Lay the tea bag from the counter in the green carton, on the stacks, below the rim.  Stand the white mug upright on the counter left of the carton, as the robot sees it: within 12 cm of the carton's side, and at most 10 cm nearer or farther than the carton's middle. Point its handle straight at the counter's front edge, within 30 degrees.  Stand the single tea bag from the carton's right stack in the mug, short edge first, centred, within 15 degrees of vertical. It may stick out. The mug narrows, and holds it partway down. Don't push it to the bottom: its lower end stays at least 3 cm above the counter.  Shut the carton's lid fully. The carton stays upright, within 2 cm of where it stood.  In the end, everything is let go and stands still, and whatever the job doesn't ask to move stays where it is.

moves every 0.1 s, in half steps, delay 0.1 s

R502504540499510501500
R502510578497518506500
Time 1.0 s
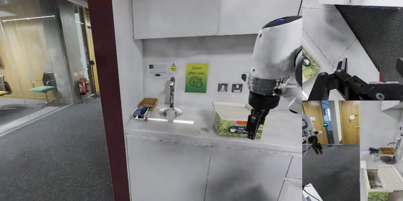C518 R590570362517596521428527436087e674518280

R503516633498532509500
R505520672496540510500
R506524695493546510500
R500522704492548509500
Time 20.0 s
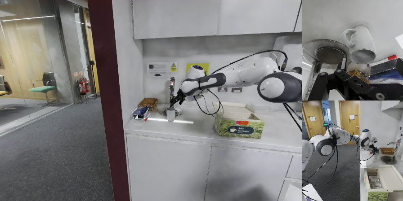C518 R543601508465586538426499433087e622535381

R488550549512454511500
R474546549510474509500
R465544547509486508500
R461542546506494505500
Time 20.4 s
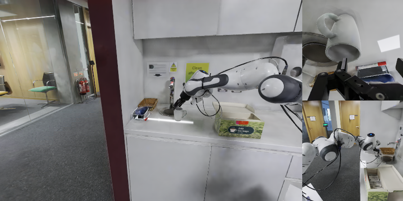C518 R543608512456584532440499420087e626540386

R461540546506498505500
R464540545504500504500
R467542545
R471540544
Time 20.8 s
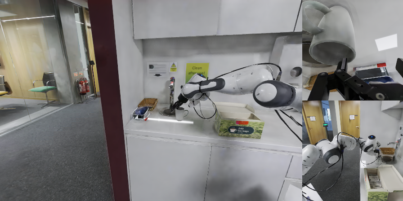C518 R538612514454583532441498419087e624546389

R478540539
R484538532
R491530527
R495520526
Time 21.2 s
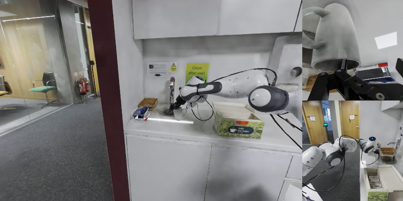C518 R536616516452582532441497419087e622551391

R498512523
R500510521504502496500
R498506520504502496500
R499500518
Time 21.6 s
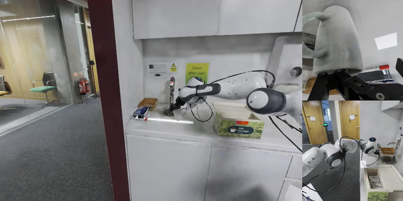C518 R535618517453582532441499419087e621553392

R501494514
R502492510
R503492506
R503492503
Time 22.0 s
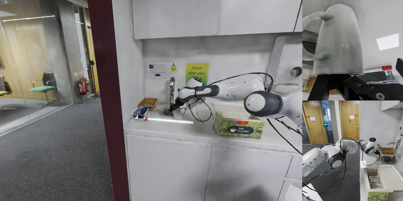C518 R535618519454582534441500419087e620556393

R501494499
R501496496
R501498496
R501500496
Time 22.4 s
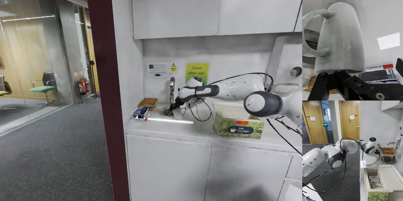C518 R535617519454582534440500420087e620556393

R501500496
R501500496
R501500496
R501500496
R501500496
R501500496
R501500496
R501498496
R503498497
R501498499
hold
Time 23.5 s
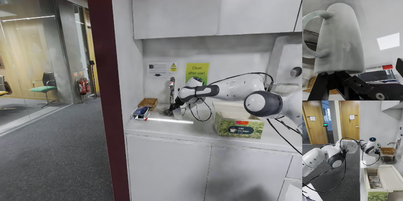C518 R535618519454582533441500420087e620556393

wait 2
R503500503
hold
R506498500
R508498497
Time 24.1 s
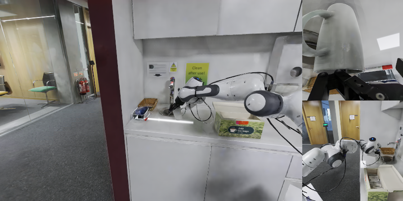C518 R535617519455583534441500420087e620555392

R513496495
R515494492
R517494491
R515494489
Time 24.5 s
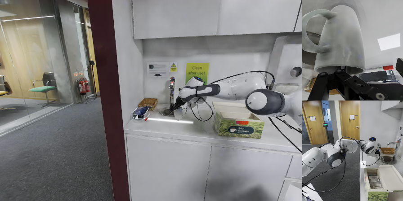C518 R538617519455583534440500420087e622553392

R514494485
R511494485
R509494484
R509494484
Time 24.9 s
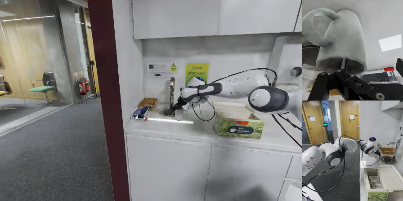C518 R541617517456583534439501421087e623549391

R511486483500498506500
R511478483500496506500
R513468480500496506500
R512460478500496506500
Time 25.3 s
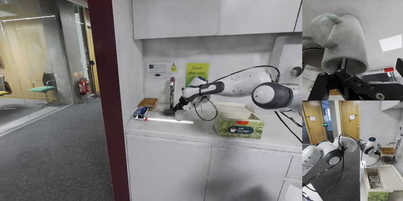C518 R544615516457583535439501421087e626545390

R519444474500496506500
R523430469500496506500
R547432484496500502500
R572440498491504495500
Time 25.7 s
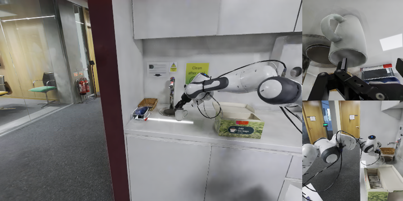C518 R548607514457583536438502422087e629539387

R577456508488508492500
R574470517487510493500
R542482514491506498500
R512490511494502500500
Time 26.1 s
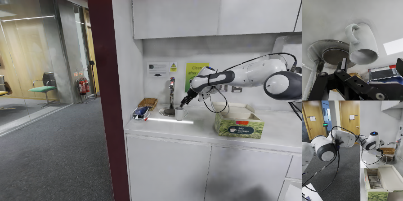C518 R561602515463587534434502425087e632535385

R492494506
R485494505
R483494506
R483494506
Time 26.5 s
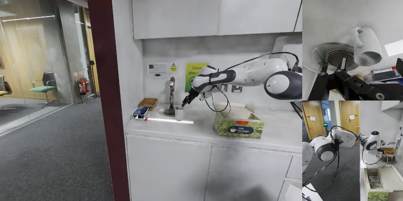C518 R562602515464587533434501425087e632535385

R483494506
R485496508
R489500509
R492504509
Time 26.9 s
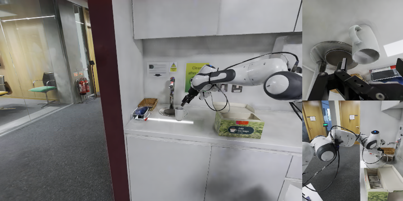C518 R561601515463587533434501425087e632535385

R497504506
R499504504
hold
hold
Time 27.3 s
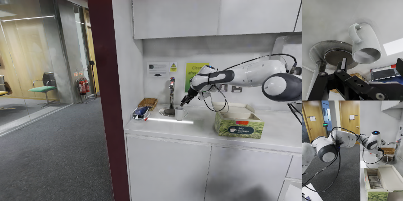C518 R560602517462587533434499425087e631537386

R500496497
R501498496
R503498497
R503498497
R503498497
R503498497
R503498497
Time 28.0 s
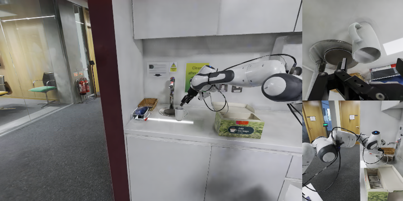C518 R560601517462587533434500425087e631537386

R503498497
R503498497
R503498497
R503498497
R496514502
R492530506
R484544512
R478554518
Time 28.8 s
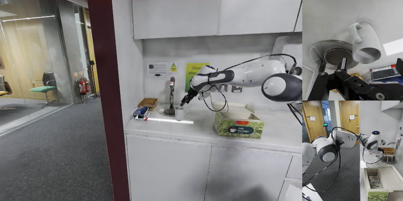C518 R560603516463587532435500424087e631538386

R474560525
R472558534
R471556538
R469556542506502503500
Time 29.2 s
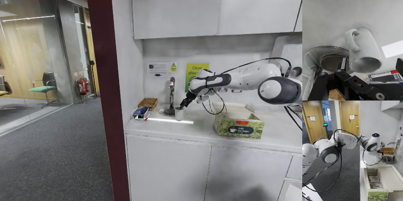C518 R557610517463588530435499424087e629542388

R472548542506502503500
R476542541506502503500
R483530536507504501500
R490518532507504501500
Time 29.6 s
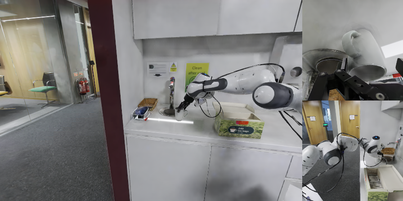C518 R554616519462588530435498424087e627547391

R494512527506502500500
R495508523506502500500
R497508521
R497510519
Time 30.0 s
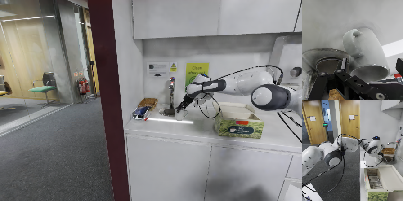C518 R554616520462587531435498424087e626549392

R497510519
R498508514
R496504510
R497500506
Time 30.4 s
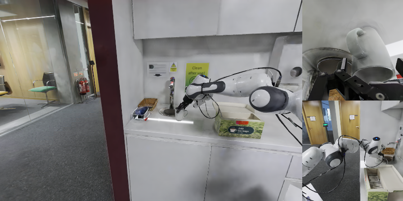C518 R554618522462587532435500424087e626551392

hold
R500496497
R498496496
R500498494
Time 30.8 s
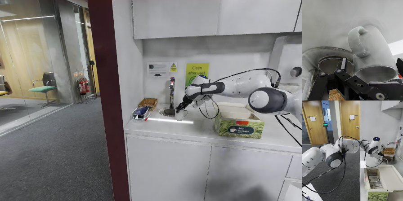C518 R553618523462587533434500424087e625552393

R501498496
R501500496
R504500496
R504500496
R504500496
R504500496
R504500496
R504500496
R504500496
R501500496
R501498496
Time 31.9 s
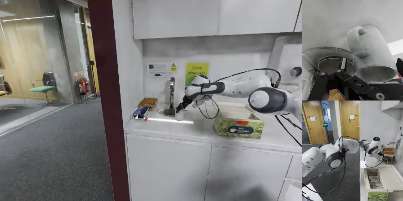C518 R553618523462587532434500425087e625552393

R501498496
hold
hold
hold
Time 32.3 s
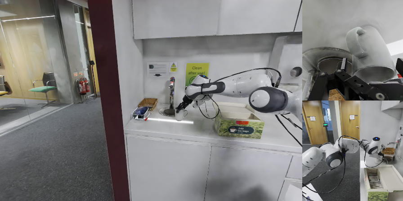C518 R553618522462587532434500424087e626551393

hold
hold
hold
R499500501500500500460
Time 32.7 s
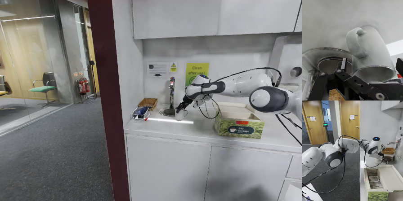C518 R554618522462587532434500424087e626551392

R499500501500500500460
R499500501500500500460
R499500501500500500460
R499500501500500500460
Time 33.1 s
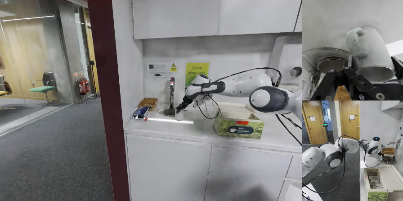C518 R554618522462587532434500424069e626551392

R499500501500500500460
R499500501500500500460
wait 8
R501468499500510500490
R504436496500518500490
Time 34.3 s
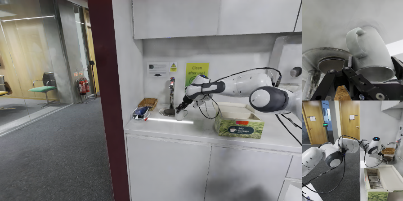C518 R554618522462587532434499425069e626550392

R521434471500542500490
R539440446501564499490
R557460414500578497490
R573478388500586497490
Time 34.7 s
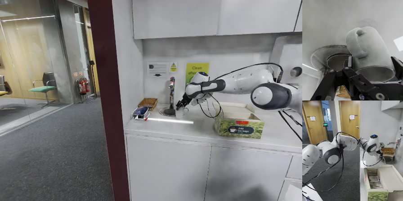C518 R555611520471586541418499443069e624542386

R586486373499590499490
R596488366500592500490
R596486366501592501490
R590486369502592504490
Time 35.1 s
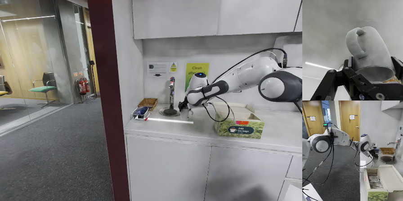C518 R565611506494587549401502485069e619527373

R582486375502590504490
R580488378500590506490
R575488382499590504490
R573486388502590504490
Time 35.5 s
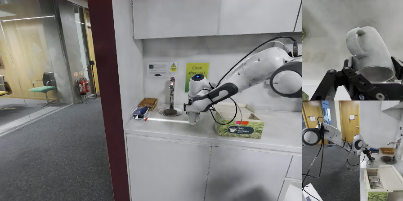C518 R576611490516587547405501530069e617519361

R568490397501586501490
R560494405501584501490
R545514430501558501490
R530530452503534503490
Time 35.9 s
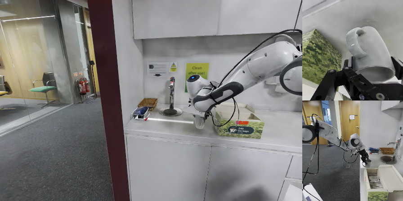C518 R584612477534587536425501566069e617516355

R520532472501516501490
R515528484501508501490
R505518494
R500510500
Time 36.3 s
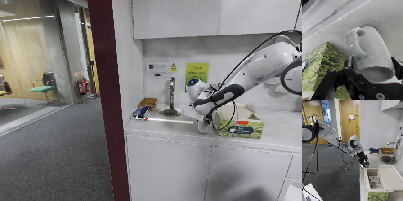C518 R587617473536587533430502571069e617515354

R497506503
R497506503
R497506503
R499506501
R499506501
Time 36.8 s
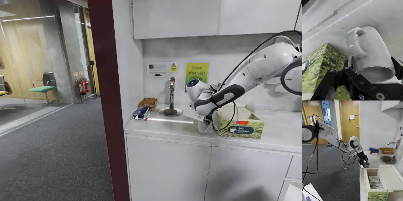C518 R586617473536587534430501571069e617515354

R499504501
R499504499
R499504499
R500504497
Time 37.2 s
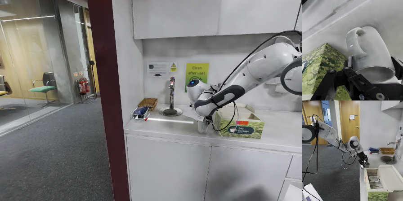C518 R586617474536587535430500571069e617515354

R500504497500500500518
R500504497500500500518
R500504497500500500518
R500502500500500500511
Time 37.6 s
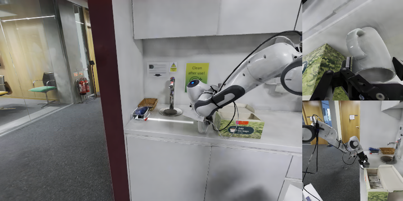C518 R586618473535587535430500571085e617515354

R500496503
R500494503
R500494503
R500494503
R500494503
R500494503
R500494503
R499496501
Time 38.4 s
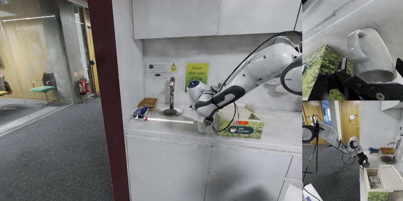C518 R586618473535587535430500571087e617515354

hold
hold
R488464484
R475428471497498500500
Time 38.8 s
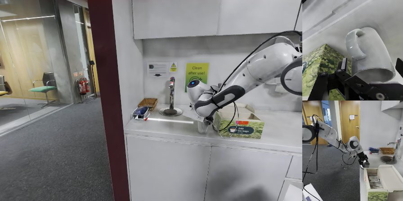C518 R586618474535587536429499571087e617515353

R487378467483486504500
R504342466465472509500
R570372480454462515500
R627416494447458519500
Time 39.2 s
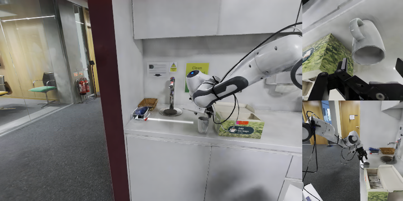C518 R586599471532590530424506564087e622512351

R670470507447456519500
R686502510448456518500
R680518510450458519500
R672520511450458519500
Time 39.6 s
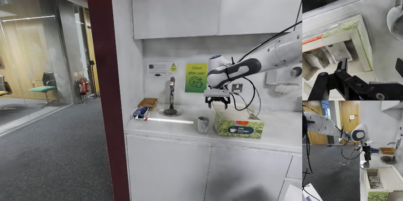C518 R616594473521597511412514546087e632509351

R665530510461466516500
R660542511472474513500
R633554508483482509500
R608556501489488509500
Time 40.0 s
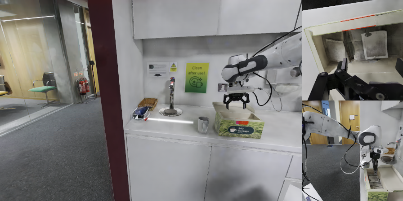C518 R644597473516599498406516531087e637510356

R557542500493492507500
R517528502499496507500
R493518505500496508500
R483514506502496507500
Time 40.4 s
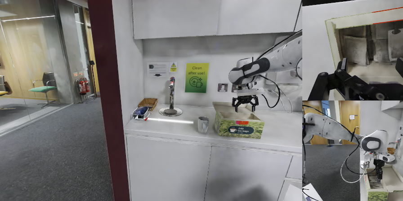C518 R653601472517598495406517529087e639511358

R483514506502496507500
R483512506502496507500
R487512505502498507500
R493510502
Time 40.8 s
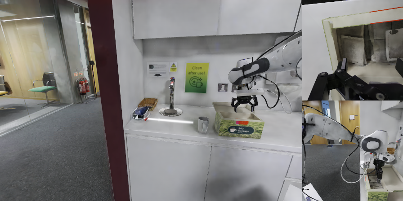C518 R651602473514599496405515528087e638511358

R497506500
hold
hold
hold
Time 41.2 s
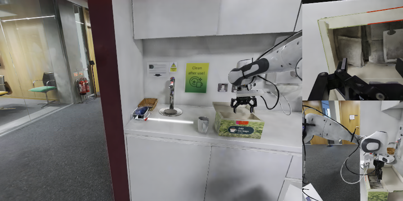C518 R651603473513599496405514528087e638511358

hold
hold
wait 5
R513504498498500496460
R527512495497500494460
